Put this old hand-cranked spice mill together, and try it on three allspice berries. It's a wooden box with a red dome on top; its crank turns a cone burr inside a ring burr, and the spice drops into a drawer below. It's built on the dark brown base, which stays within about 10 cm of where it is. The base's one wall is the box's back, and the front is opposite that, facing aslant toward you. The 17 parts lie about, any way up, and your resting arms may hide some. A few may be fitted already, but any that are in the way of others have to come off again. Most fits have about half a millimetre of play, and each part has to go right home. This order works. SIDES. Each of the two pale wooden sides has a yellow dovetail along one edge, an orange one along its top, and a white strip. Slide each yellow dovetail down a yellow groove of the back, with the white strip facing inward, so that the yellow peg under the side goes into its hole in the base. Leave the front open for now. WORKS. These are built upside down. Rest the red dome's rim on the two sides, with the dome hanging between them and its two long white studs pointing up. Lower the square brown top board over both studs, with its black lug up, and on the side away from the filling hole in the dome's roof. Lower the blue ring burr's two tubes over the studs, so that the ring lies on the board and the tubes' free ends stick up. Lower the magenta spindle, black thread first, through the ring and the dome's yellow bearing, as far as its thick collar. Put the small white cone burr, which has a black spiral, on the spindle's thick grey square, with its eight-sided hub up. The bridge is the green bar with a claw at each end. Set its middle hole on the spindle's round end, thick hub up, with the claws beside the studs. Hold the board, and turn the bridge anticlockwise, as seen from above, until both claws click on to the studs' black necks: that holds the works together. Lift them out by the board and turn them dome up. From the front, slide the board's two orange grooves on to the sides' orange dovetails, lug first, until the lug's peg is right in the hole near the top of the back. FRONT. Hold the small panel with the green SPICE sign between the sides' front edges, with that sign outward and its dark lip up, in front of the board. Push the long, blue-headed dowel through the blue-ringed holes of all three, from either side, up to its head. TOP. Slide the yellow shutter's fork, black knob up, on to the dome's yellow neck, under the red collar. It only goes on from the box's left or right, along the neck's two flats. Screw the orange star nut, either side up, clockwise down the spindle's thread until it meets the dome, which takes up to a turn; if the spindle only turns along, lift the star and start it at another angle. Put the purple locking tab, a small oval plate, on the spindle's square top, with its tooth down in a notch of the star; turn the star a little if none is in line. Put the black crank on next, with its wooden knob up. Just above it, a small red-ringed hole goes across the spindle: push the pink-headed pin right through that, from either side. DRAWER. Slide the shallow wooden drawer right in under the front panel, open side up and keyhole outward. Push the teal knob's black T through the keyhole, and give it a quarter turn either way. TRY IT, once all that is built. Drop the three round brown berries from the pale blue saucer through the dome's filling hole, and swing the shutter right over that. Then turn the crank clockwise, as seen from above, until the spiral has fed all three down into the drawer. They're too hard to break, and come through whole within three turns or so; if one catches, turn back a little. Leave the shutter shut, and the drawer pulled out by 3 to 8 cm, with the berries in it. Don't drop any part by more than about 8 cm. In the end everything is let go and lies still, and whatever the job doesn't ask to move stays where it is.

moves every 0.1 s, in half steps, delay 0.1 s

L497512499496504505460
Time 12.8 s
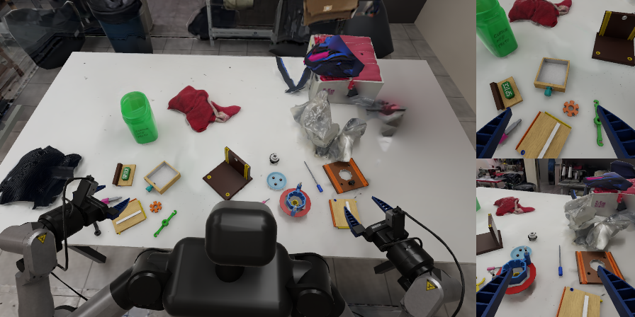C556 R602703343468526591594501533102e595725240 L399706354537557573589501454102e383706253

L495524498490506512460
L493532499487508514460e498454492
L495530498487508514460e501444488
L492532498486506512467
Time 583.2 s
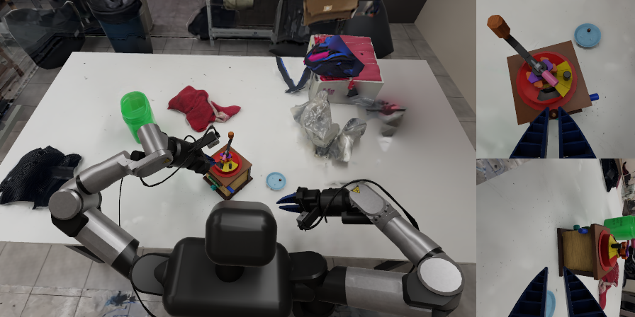C556 R539725352422559521456424549018e613660275 L481708386551579534552503415011e393668329

L499518512503504489490
L501516511503502489490
L500514509502502490490
L500512509501502493490
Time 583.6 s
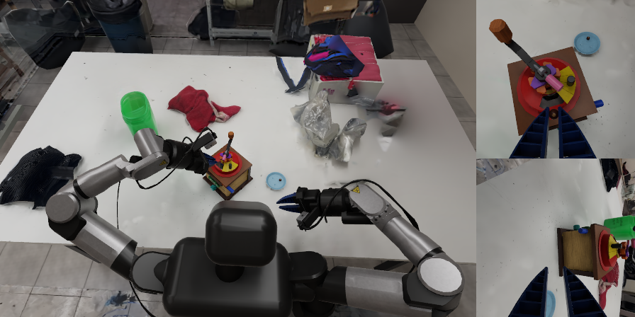C556 R539725352422559521456424549018e613660275 L481710389558574535550501413011e390670327

L501512506
L503512505501500497490
L503512505
L502512504
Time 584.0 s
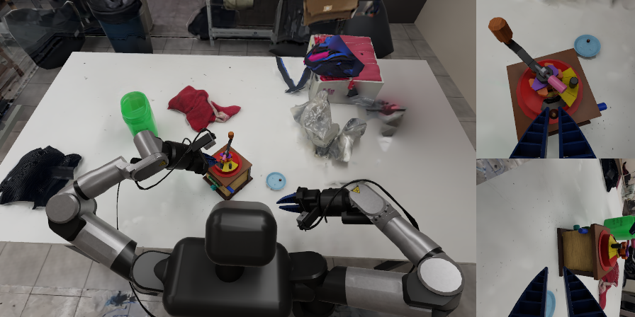C556 R539725352422559521456424549018e613660275 L482713390560572535549500413011e389672326

L504508503502502499490
L505508502
L505510502
L505510502
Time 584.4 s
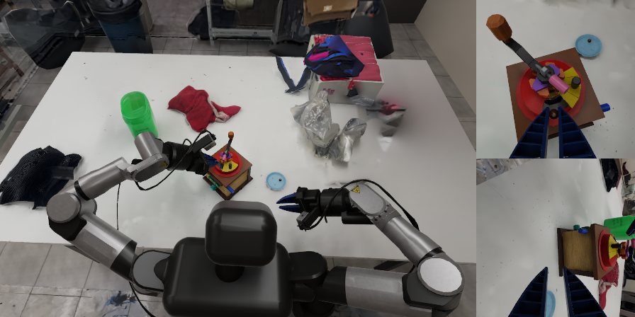C556 R539725352422559521456424549018e613660275 L482714391561571535549501413011e389672327

L505508502
L504508503499500498490
L504508503
L504508503
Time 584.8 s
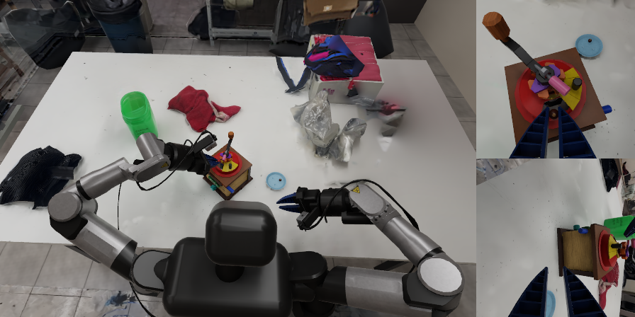C556 R539725352422559521456424549018e613660275 L483716392561571535549500413011e389673327

L505508502501502497490
L505508502
L503508501
hold
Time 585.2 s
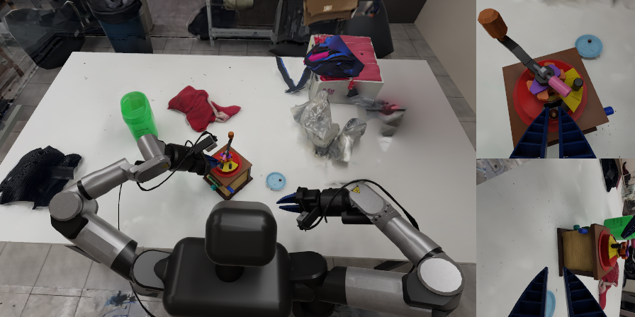C556 R539725352422559521456424549018e613660275 L484717392562570534548500412011e389674328

hold
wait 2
L503504501
L504508503
L503510501
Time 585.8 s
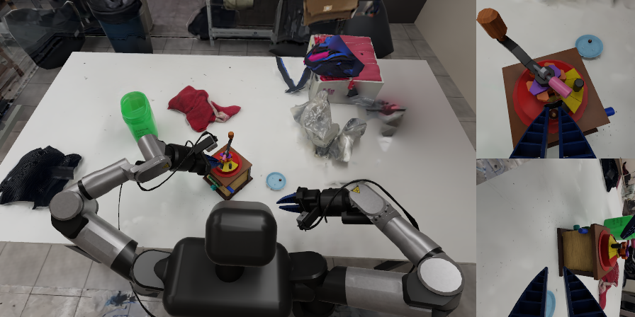C556 R539725352422559521456424549018e613660275 L484718392563570535548500412011e389674328

L503508501
L503506501
L503506501
L503508501
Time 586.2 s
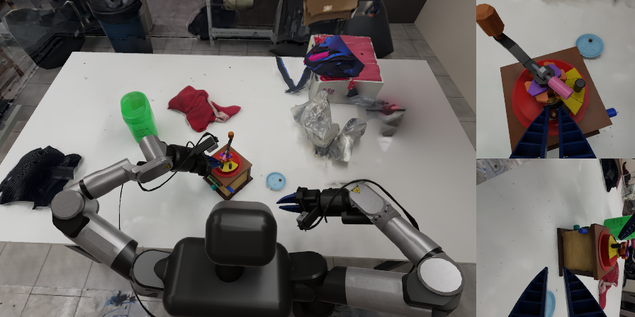C556 R539725352422559521456424549018e613660275 L484720393563570534548500412011e389674329

L504510500
L504510500
L503506501
hold
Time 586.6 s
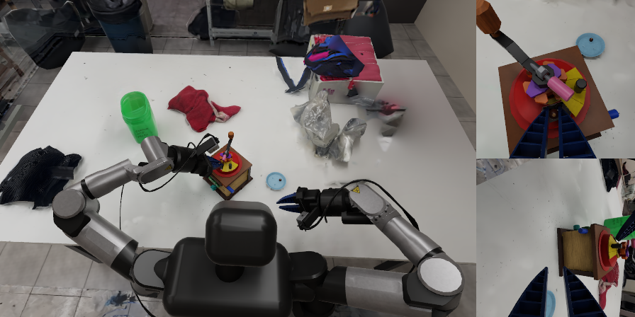C556 R539725352422559521456424549018e613660275 L485721393563570534548500412011e390675329

hold
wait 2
L500500500500500500514
L500500500500500500509
L500500500500500500506
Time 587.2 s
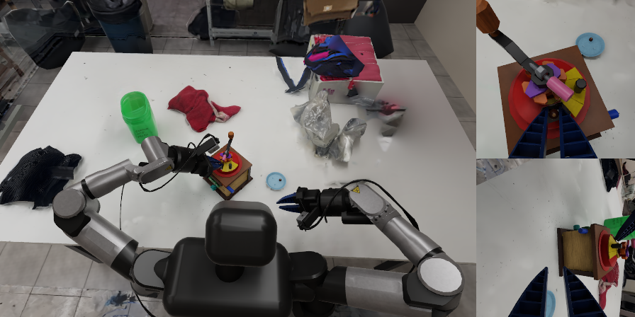C556 R539725352422559521456424549018e613660275 L485721393563570534548500412012e390675329

hold
hold
hold
hold
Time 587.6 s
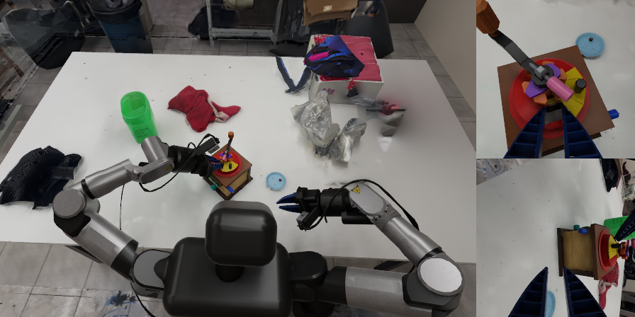C556 R539725352422559521456424549018e613660275 L485721393563570534548500412019e389675329

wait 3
L487476493
L476452485503502501500
L475444482509508504500
L480452479513512507500
L491474478517518511506
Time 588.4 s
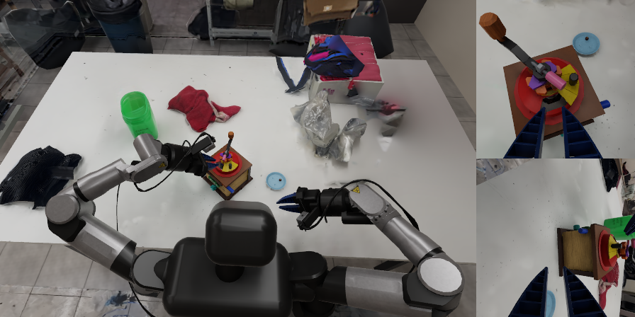C556 R539725352422559521456424549018e613660275 L481714390562571534544504411019e388673325

L499488476521524514506
L504500478520528517500
L506500481522528516500
L510502481522526516500
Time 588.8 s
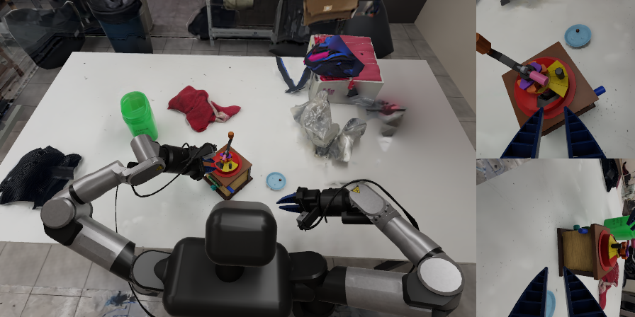C556 R539725352422559521456424549018e613660275 L481712385561572533527521406024e387672324

L513504482522526516500
L515504485522528516500e505510513
L518506486520528517500e507512517
L520510487519528515500
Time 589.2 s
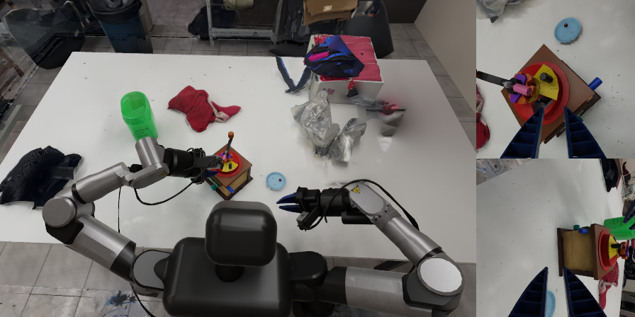C556 R539725352422559521456424549018e613660275 L483713383559573533508536407024e387672325

L523512488521530514500
L524512490519528515500
L527512490519528515500
L517506493512518510500
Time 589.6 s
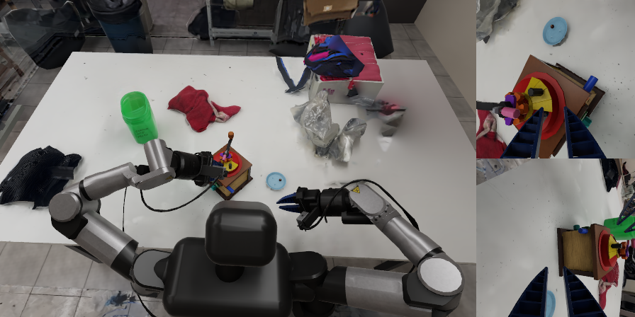C556 R539725352422559521456424549018e613660275 L488716381558575532482550415024e390673329

L516508496511516508500
L520512499516522512500
L518512495512518510500
L518510495511516508500
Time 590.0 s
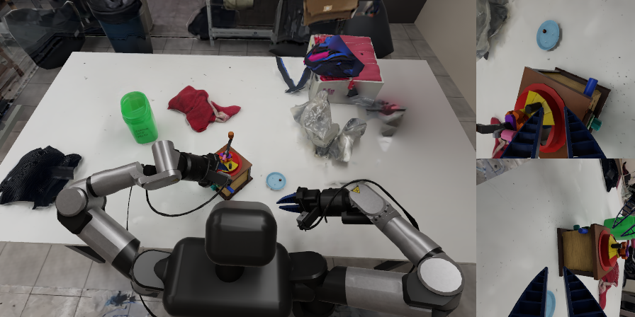C556 R539725352422559521456424549018e613660275 L492718380557576531467556424024e393674333

L521512498515520510500
L520510496512518510500
L519510497512518510500e519514524
L522512499513522511500e520516525
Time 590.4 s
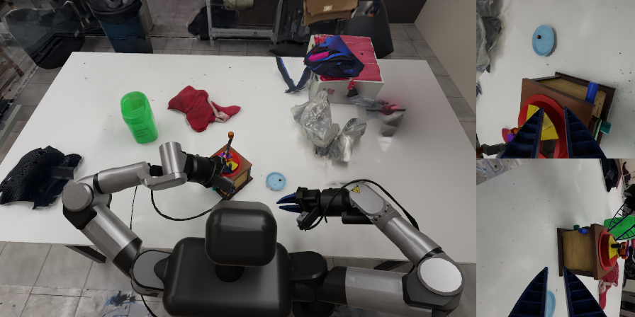C556 R539725352422559521456424549018e613660275 L496720380556577531455560434024e396675336

L524512499512520510500
L522510502512518510500
L522512502513520511500
L522512502512518510500
